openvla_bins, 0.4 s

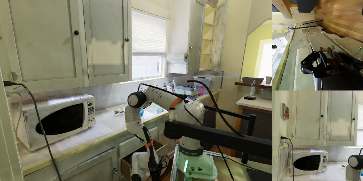R 143 582 1144, 41 14 90, -27 96 -3, 31. Camera 549, 0 -98 -21

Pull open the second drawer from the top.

139 130 116 129 136 124 0
